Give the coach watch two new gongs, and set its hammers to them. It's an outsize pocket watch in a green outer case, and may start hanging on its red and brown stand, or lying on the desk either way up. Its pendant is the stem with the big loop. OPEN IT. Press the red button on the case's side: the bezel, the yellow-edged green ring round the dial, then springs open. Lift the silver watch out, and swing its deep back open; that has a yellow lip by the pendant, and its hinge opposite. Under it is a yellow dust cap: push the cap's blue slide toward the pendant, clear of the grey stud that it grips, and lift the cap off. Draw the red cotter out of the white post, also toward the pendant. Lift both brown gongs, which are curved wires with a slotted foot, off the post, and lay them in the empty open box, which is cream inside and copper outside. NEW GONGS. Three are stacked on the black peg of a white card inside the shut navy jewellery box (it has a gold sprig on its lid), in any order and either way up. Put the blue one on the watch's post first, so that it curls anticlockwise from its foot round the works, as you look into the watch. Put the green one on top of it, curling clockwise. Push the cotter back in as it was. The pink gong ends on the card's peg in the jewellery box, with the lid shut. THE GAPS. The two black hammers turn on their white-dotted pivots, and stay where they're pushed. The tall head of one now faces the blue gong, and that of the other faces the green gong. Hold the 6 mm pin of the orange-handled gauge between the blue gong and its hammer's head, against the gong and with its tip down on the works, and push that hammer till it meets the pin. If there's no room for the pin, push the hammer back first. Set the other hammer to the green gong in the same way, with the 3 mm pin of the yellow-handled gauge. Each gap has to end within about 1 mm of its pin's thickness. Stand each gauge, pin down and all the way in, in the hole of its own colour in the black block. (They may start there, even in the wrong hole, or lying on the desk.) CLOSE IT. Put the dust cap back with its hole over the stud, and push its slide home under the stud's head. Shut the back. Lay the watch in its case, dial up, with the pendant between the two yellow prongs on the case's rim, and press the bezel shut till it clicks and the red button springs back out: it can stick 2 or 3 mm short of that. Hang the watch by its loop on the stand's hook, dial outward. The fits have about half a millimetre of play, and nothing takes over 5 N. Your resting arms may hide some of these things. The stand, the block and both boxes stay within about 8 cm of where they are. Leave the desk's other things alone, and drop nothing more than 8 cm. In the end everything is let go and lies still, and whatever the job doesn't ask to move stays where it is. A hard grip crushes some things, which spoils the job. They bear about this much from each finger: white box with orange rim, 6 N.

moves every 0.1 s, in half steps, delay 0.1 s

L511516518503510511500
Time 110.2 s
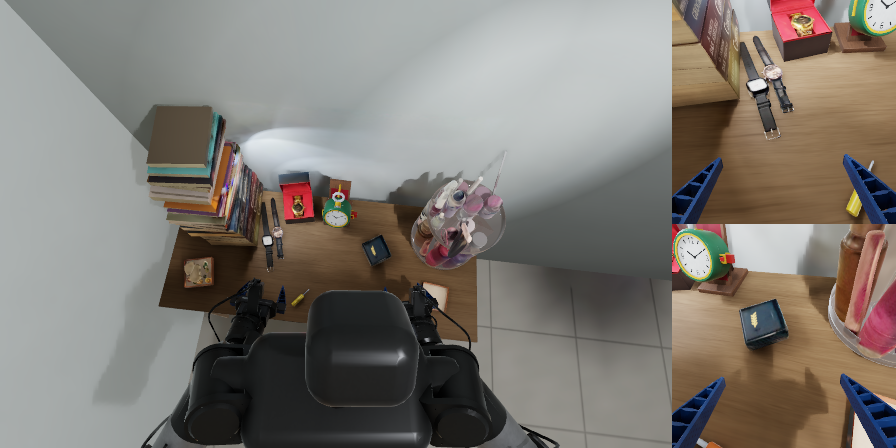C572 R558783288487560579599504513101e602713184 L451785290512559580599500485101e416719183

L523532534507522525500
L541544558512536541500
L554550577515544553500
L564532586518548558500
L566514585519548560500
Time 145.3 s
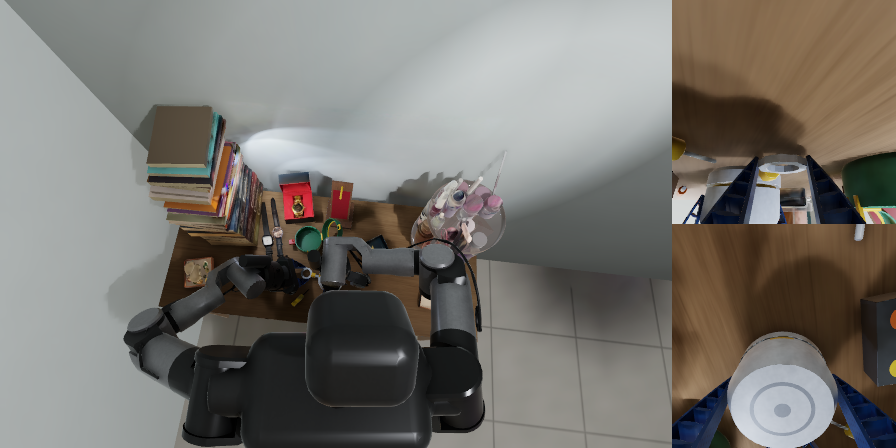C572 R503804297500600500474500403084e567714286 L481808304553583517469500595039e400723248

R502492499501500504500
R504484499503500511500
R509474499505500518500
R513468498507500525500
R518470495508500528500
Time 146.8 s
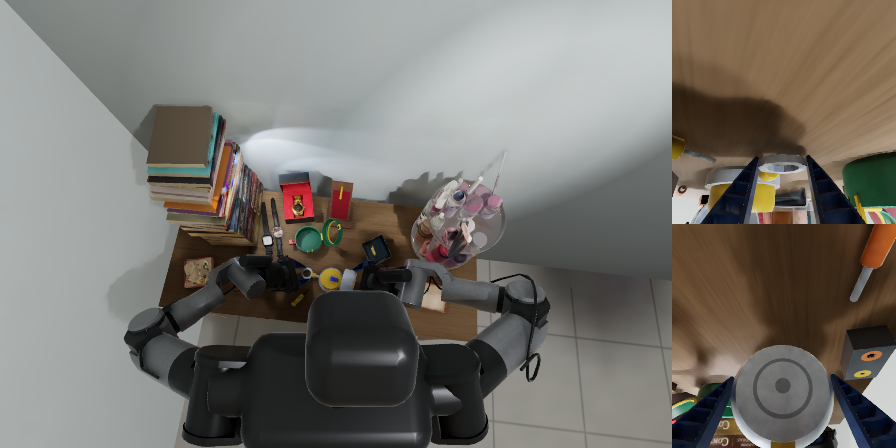C572 R518798292444582514475500403084e611709262 L481808304553583517469500595039e400723249

R515510500
R501498504
R501498504
R501498504
R501498504
R501498504
R501498504
R501498504
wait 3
R499498502502500501517
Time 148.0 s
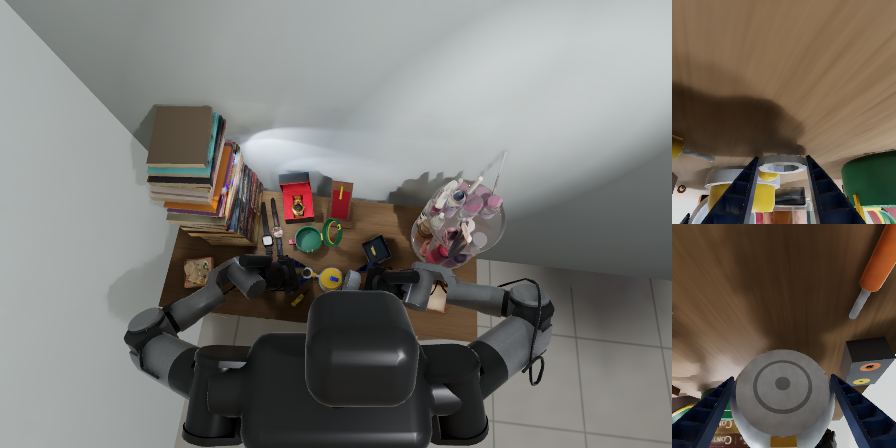C572 R521799292445582513475499403084e613707260 L481808304553583517469500595039e400723249

R499498502502500501517
R503474497500500500511
R509452490
R512428495
R511416497501498498500
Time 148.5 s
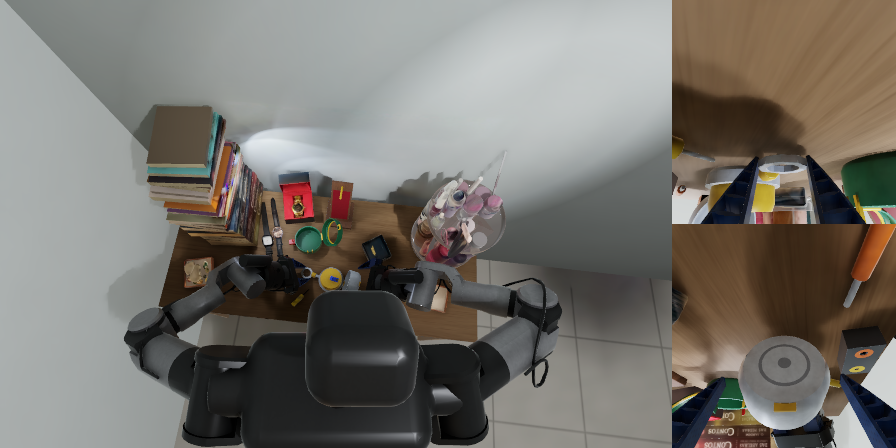C572 R523790291445583514474499403100e614703262 L481808304553583517469500595039e400723249

R480414502505480483500
R454418507510462467500
R425418513515446465500
R422428516514436460500e375488623
R428452516514430462500e365488605
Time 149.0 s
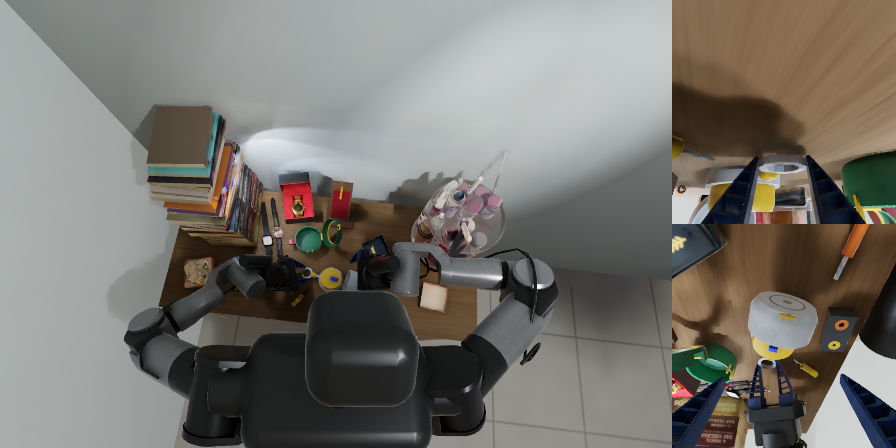C572 R514772292469595503511507401100e602695278 L481808304553583517469500595038e400723249

R434472517512428468500
R452504513509428471500
R461526511506428475500
R479554508505428478500
R487570509505426483500
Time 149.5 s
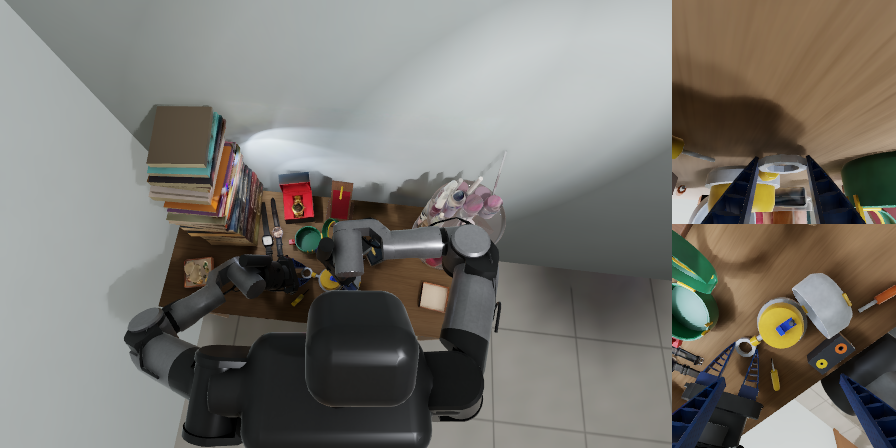C572 R502774295492600498573504432100e574694293 L481808304553583517469500595038e400723249

R500582506504434487500e453544496
R505584504503442490500e467548490
R509570497500460494500
R507550496501474498500
R505526497501486498500
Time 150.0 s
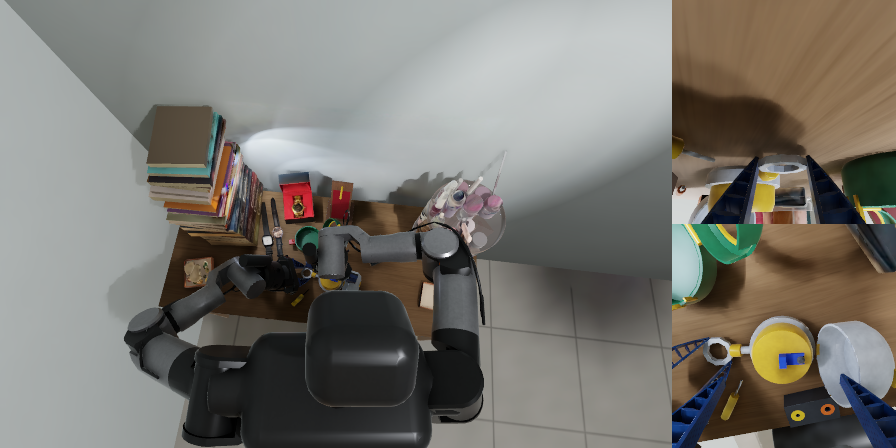C572 R503791298500600500596500473100e564701293 L481808304553583517469500595038e400723249

R504512495
R499504496
R501502496
R501502496
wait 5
R498502499500502500460
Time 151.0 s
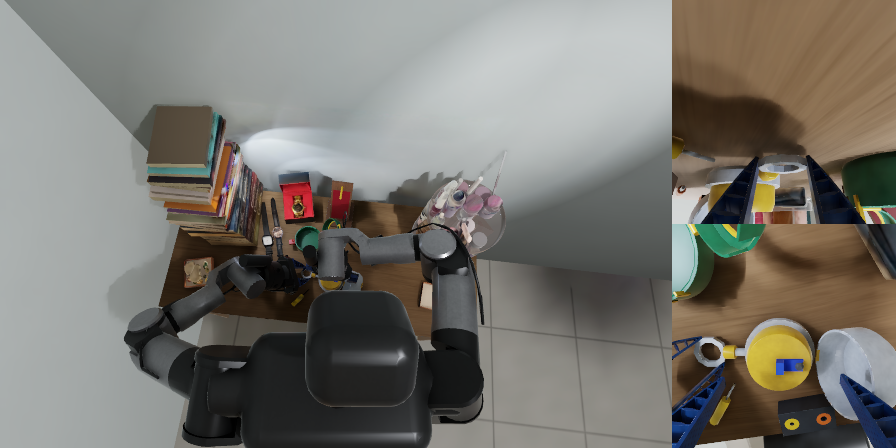C572 R503793297501600499597499474100e564702292 L481808304553583517469500595038e400723249

R498506501502502501460
R499506502502502501460
R498506499500502500460
R496506501500500500463
R496506501500502500480
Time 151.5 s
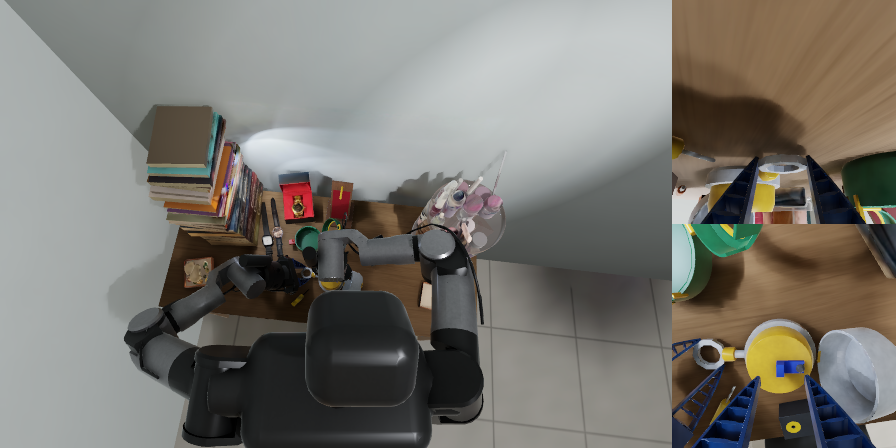C572 R503794297501600500596499473024e563703292 L481808304553583517469500595038e400723249

R498516501500502500494
R499526502
R500524500
R500518500
R500510500
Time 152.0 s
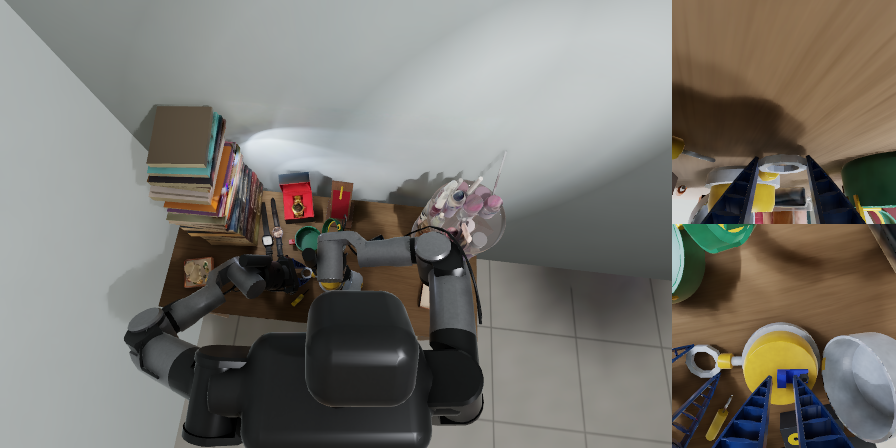C572 R503799297501600500596499473018e562705291 L481808304553583517469500595038e400723249

hold
hold
hold
R498500501502500501482
R498500501502500501482
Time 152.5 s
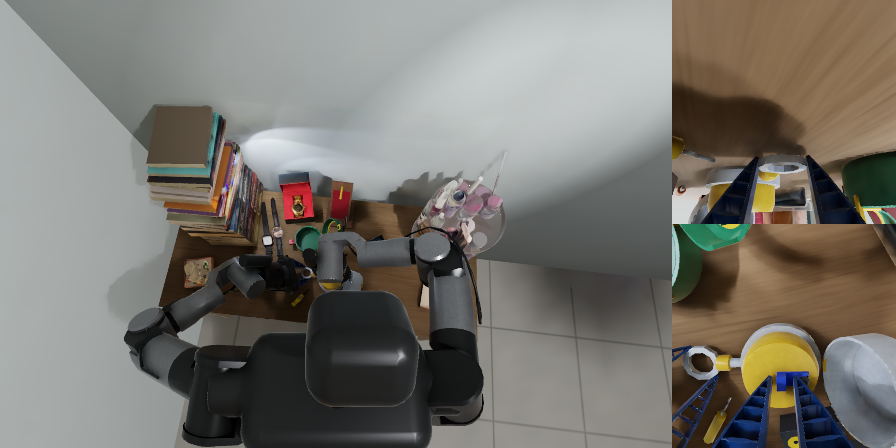C572 R503799297501600501596499473007e562705291 L481808304553583517469500595038e400723249

R498500499499500502493
R500500500500500500493
R501500498500500500493
hold
R493500502
R486500504
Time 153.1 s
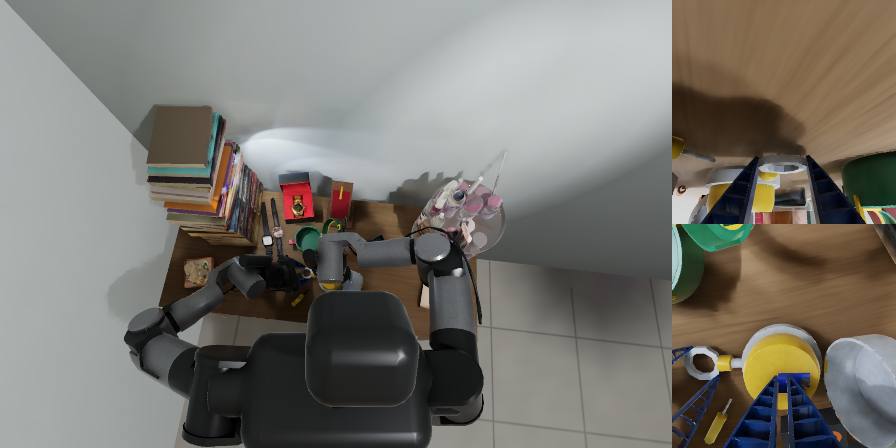C572 R503799297501600501596499473007e561705291 L481808304553583517469500595038e400723249

R479500506
R475500507
R477500506
R479500506
R489498503
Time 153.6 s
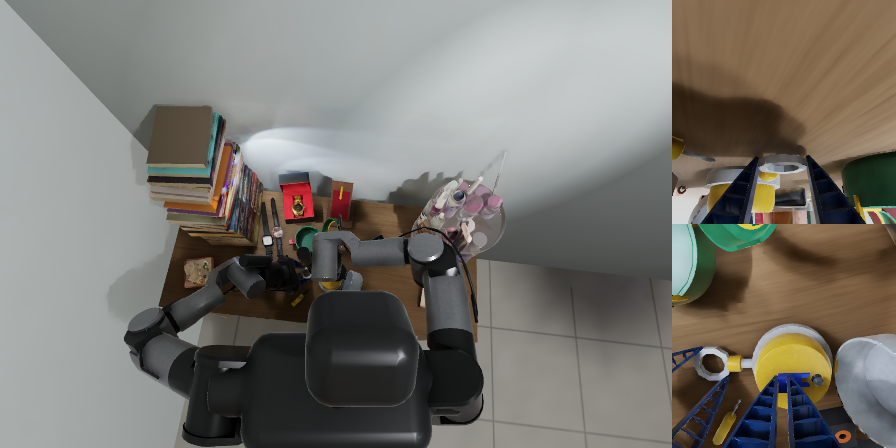C572 R500799298503600500596497473007e559705291 L481808304553583517469500595038e400723249

R496496501
R500496500
R504496499
R502498499
hold
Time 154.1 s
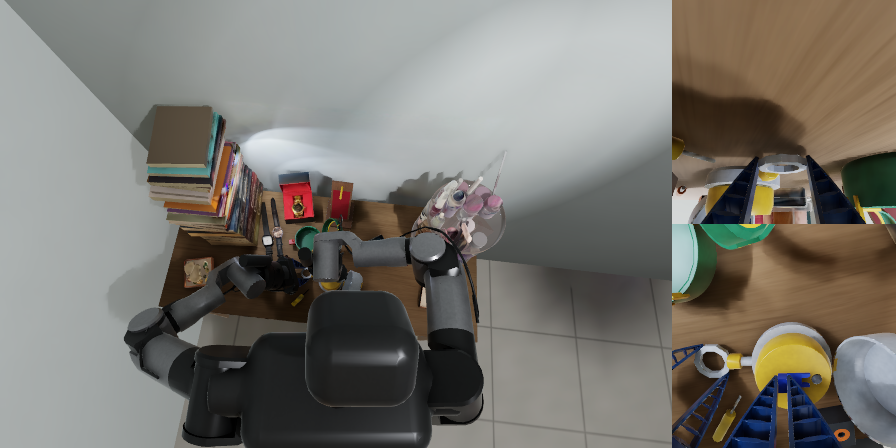C572 R500799298501600500596499473007e561705291 L481808304553583517469500595038e400723249

hold
hold
R499494504503500511493
R497488503508500523493
R501490502504502516493
R500494500
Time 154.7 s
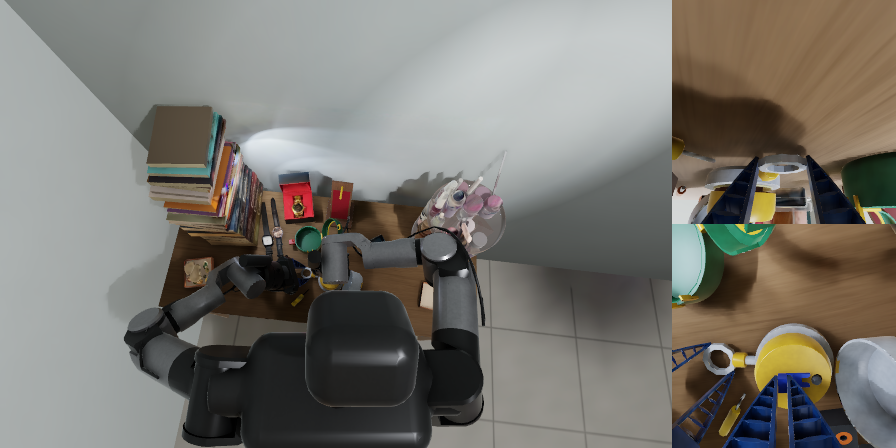C572 R500798298492600503596509473007e566705291 L481808303553583517469500595038e400723249

R500496500
R498494499
R499494502
R499496504501498498493
R495498503497498489493
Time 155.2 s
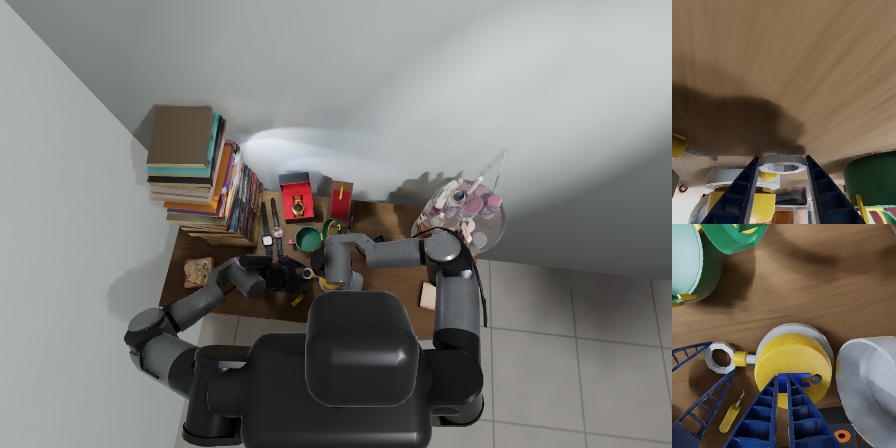C572 R501797298492600503596509473007e566705291 L482808303554583517469501595038e400723249

R493498504494500479493
R493498504498500487493
R494496505
hold
hold
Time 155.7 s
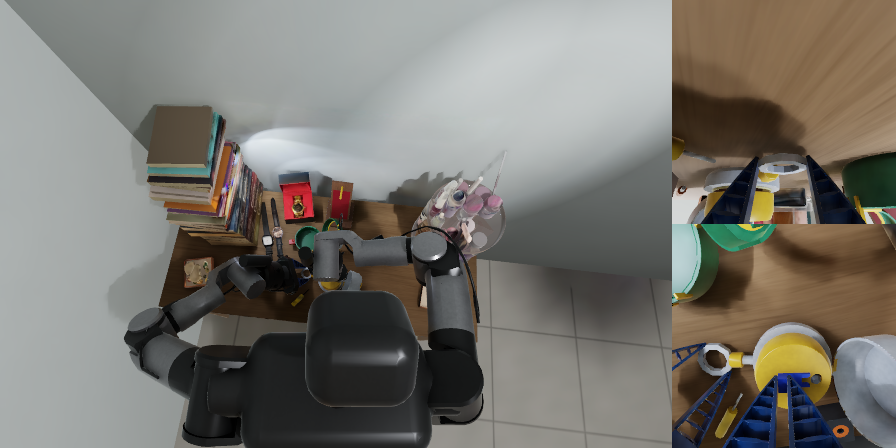C572 R500797298501600501596500473007e560705291 L481808304553583517469500595038e400723249

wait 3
R500504500
R500512500
R498514501
R496512501
R500504500
R505498497
R505498497
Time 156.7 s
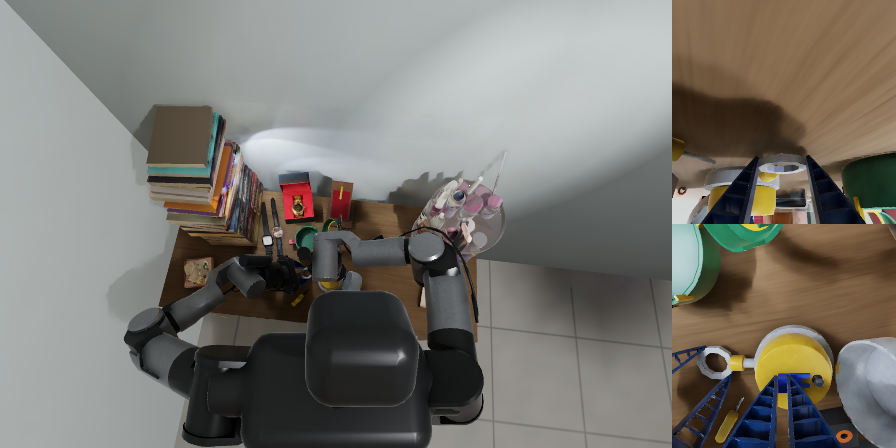C572 R500798298501600501596500473007e559705291 L481809304553583517469500595038e400723249

hold
hold
hold
R498496499503500511493
R496490499506500523493
R501492498504502516493
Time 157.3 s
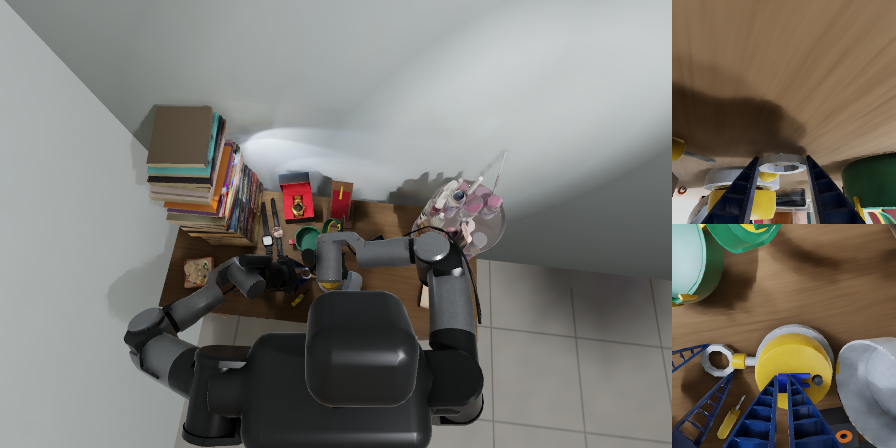C572 R500798298493600503596507473007e563705291 L481808304553583517469500595038e400723249

R500496500
R499496498
R498496493
R499498498498498499493
R499498502497498497493 L496502501
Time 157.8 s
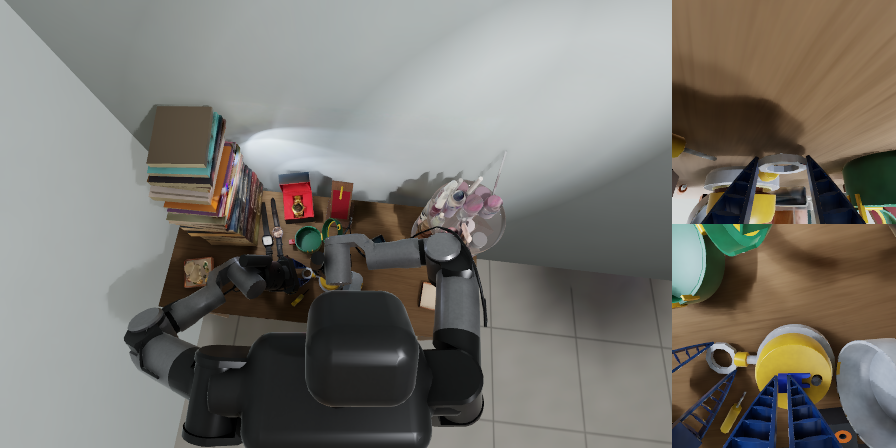C572 R501797298491600503596509473007e566705291 L482808303554583517469501595038e400723249

R495500503495500488493 L496502501
R491500501496500480493
R489498501498500487493
R492498500
hold
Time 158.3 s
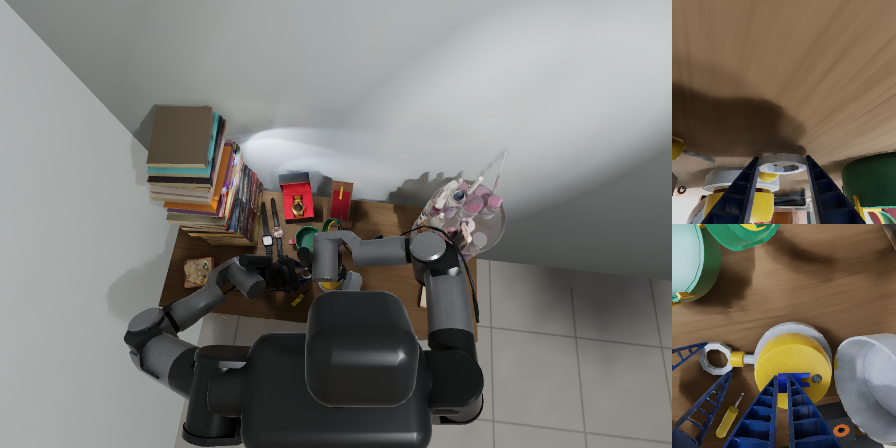C572 R499797298501600501596499473007e559704292 L481809304553583517469500595038e400723249

hold
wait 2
R500488500
R500478500
R498462499
R500450500
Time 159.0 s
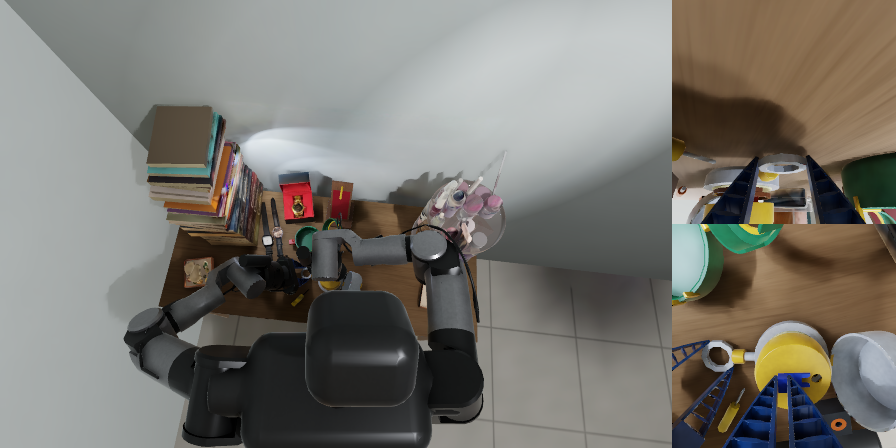C572 R500793297502600500596498473007e561701292 L481809304553583517469500595038e400723248

R515434486499500502493
R531422468499500504493
R550414453497498503493
R561408445497498503493e579468495
R577426448497498503493e591478484
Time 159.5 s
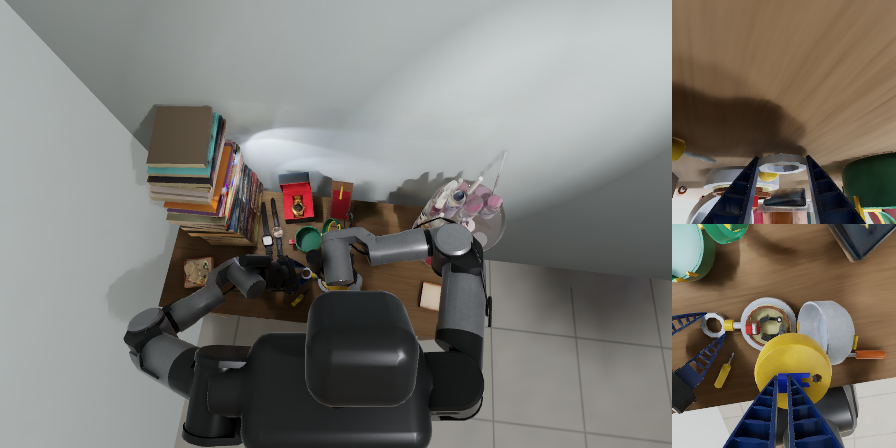C572 R510773288500600498596499473007e574693293 L481809304553583517469500595038e400723248

R585448449496498505493
R594494466
R595530483
R594570500501504498493
R589594510
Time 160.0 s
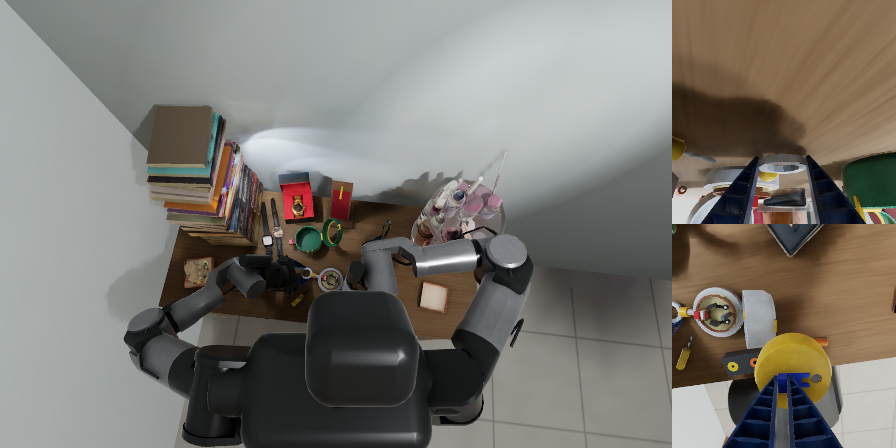C572 R532774283498600499597502474007e595692285 L481808304553583517469500595038e400723248

R578606513499504496493
R569610521502506494493e532552457
R545596512e516552467
R527582500
R509556497
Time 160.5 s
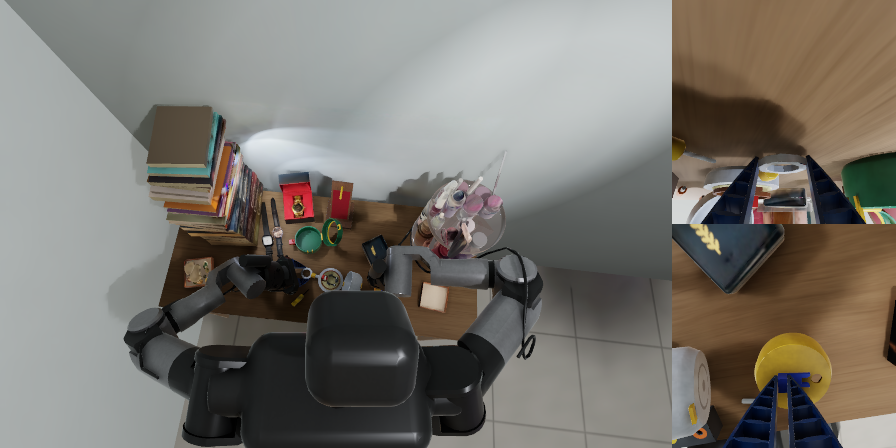C572 R546798288500600501596500472007e604701276 L481808304553583517469500595038e400723248

R506538495
R499518496
R499506496
hold
hold
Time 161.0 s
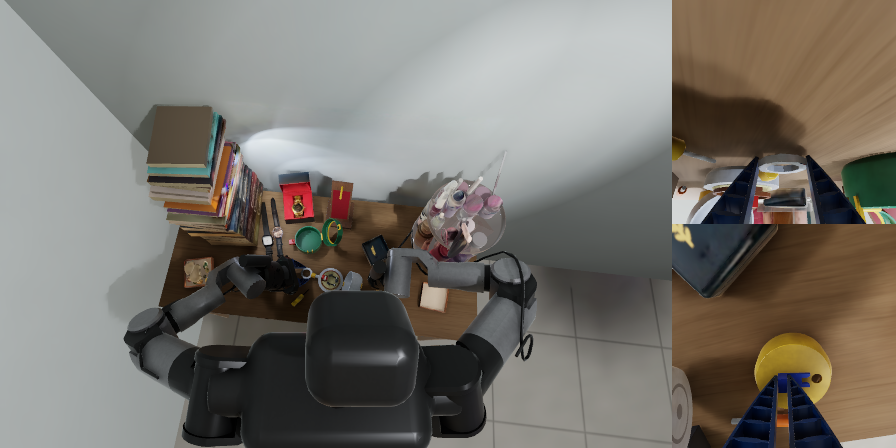C572 R546802288500600500596500471007e603704275 L481808304553583517469500595038e400723248

R501502498500500500515
R501502498500500500515
R499474498501502498512
R497444497501506496500
R482404503508528486500
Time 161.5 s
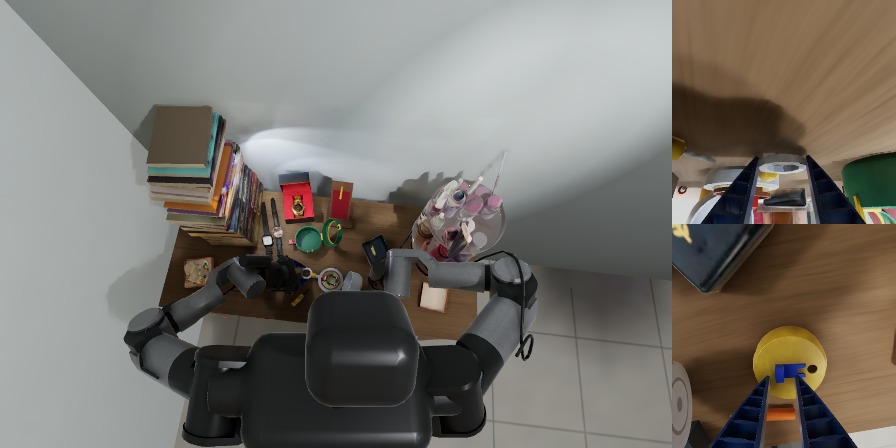C572 R546797286502600499595498469022e600703277 L481808304553583517469500595038e400723248

R470378503516548474500
R444382506523556473500
R437396508526564477500
R426438511527568487500
R415472518529570494500e383490540
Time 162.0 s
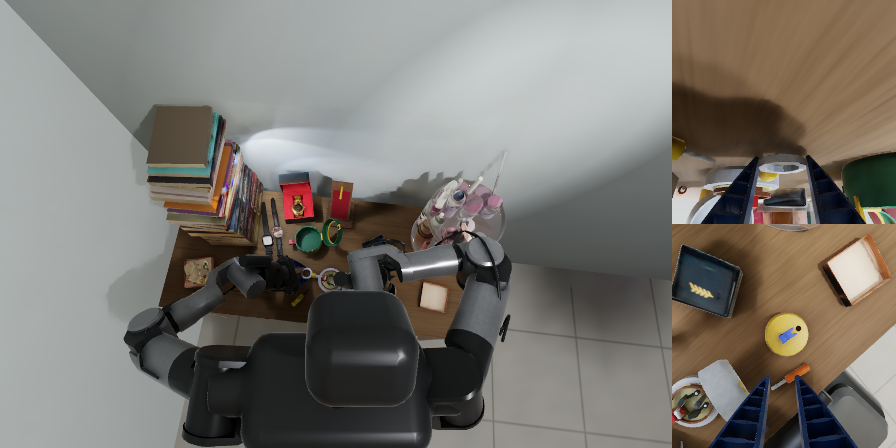C572 R535772287527596509559491419022e582701288 L481808304553583517469500595038e400723248

R406518519521572506500e405498523
R401550530520570517500
R403576531511566524500
R402590527505560533500
R412584528497552537500e493542481
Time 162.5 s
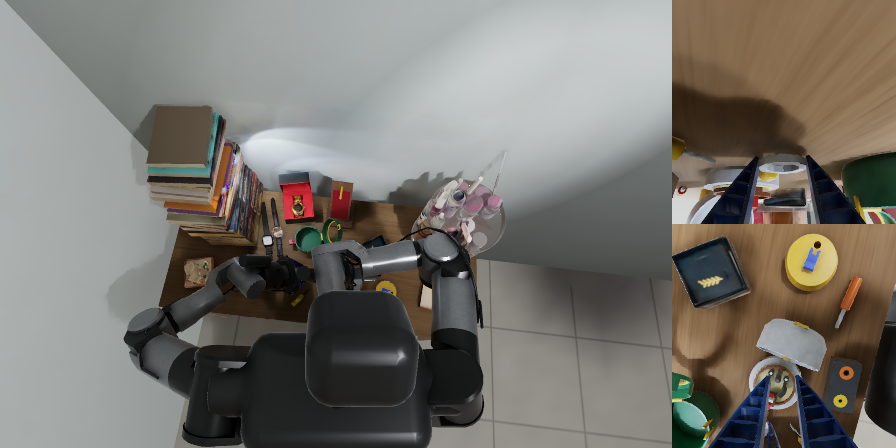C572 R509786295515599508498508400022e565707290 L481808304553583517469500595038e400723248

R422576524493542538500e503540478
R449554522494530525500
R465536510494520519500
R481516507497510510500
R497506503
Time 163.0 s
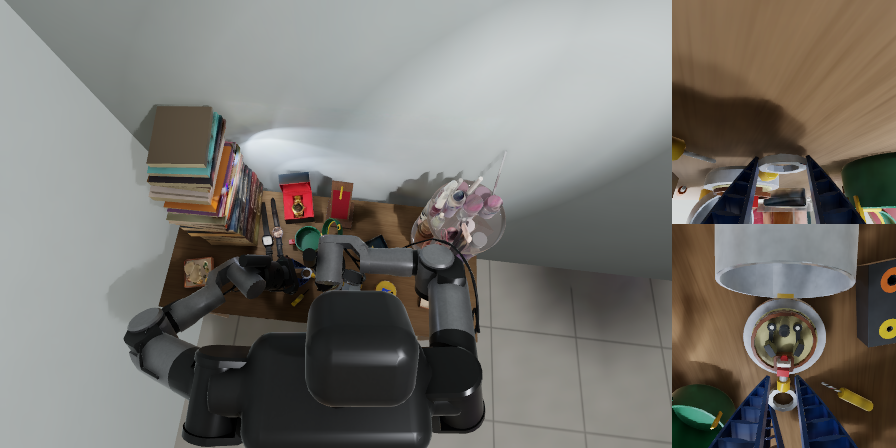C572 R496798299494600502473501404022e564715286 L481808304553583517469500595038e400723248

hold
hold
hold
R496512499498504501500
R494526498496506501500
R497528497
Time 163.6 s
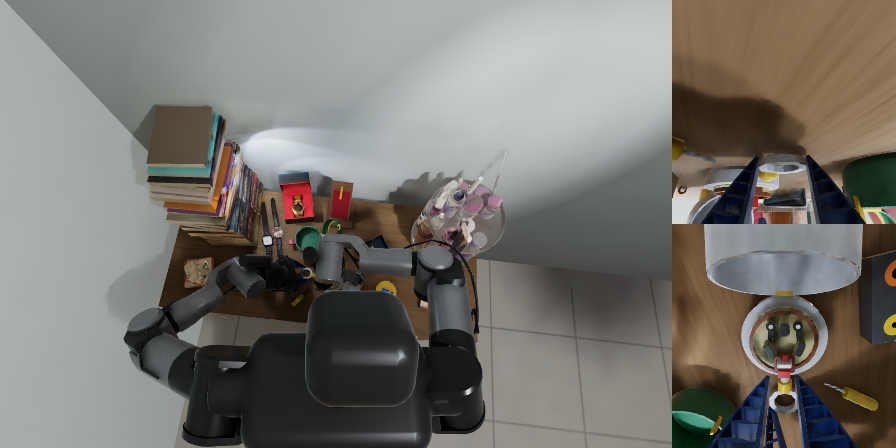C572 R495800299494600501471499404022e564716285 L481808304553583517469500595038e400723248

R501522498
R502512499
R501506498
hold
hold
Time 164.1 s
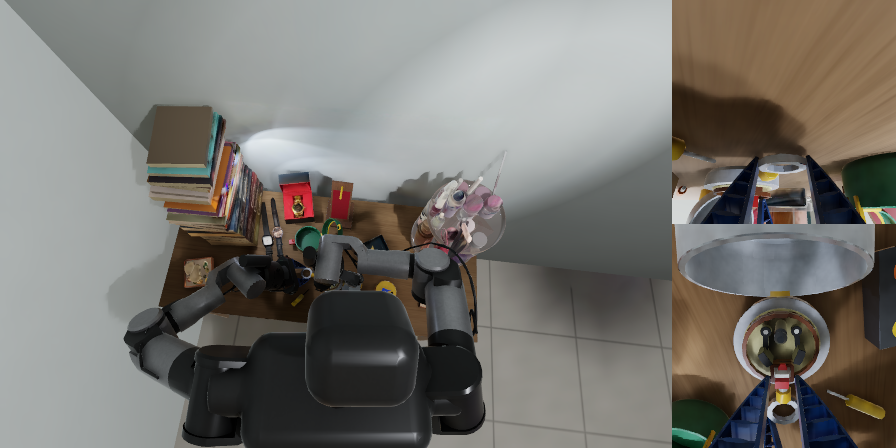C572 R495803299494600500471498404022e563718284 L481808304553583517469500595038e400723248

hold
R502502501502500501478
R502502501500500500478
R502500501500500500489
R502500501500500500489
R500500500500500500489
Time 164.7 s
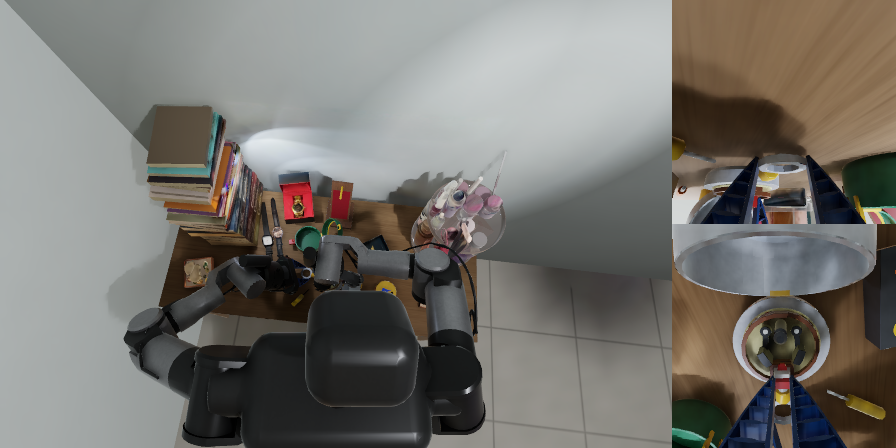C572 R495803299494600501471499404011e562718284 L481808304553583517469500595038e400723248

hold
R493500502
R484500505
R479500506
R479500506
R489500503
R496500501
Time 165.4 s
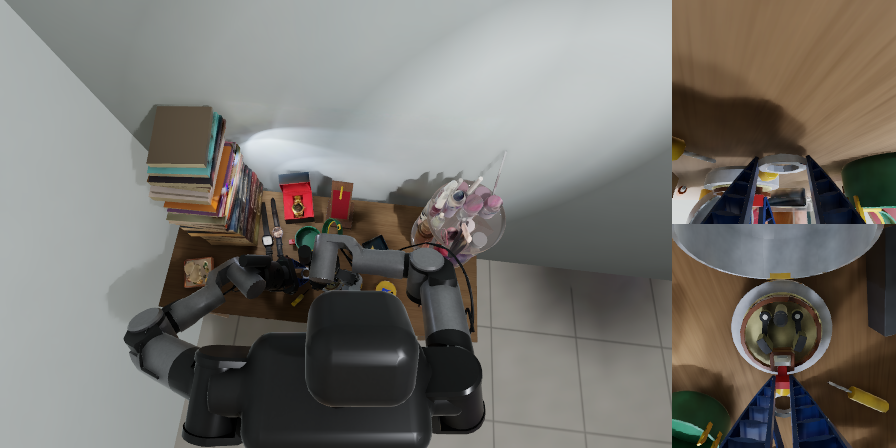C572 R492803300494600501471499404011e559718285 L481808304553583517469500595038e400723248

hold
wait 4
R499482502
R499462502
R518456524506516495490
R537460543509532492490
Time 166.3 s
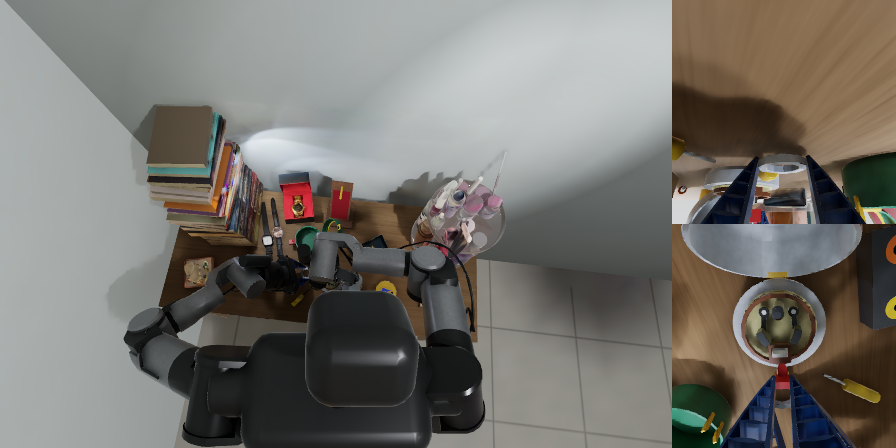C572 R493798301495600501466500406011e562716285 L481808304553583517469500595038e400723248

R562486565507538496490
R579510578506540502490
R581530571501534504490
R568534558496526505490
R543542536496516505490
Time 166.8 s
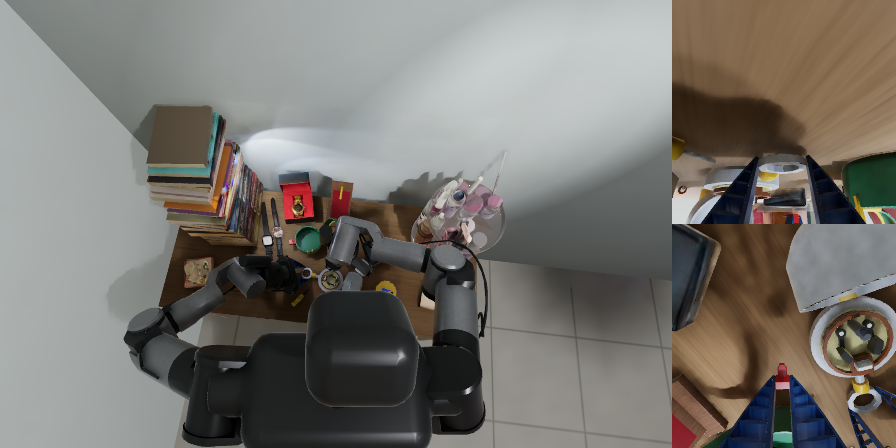C572 R510801317496600505440501420011e570716285 L481808304553583517469500595038e400723248

R525546520499510504490e502528480
R509540505e493528483
R499530498
R496512501
R500504500
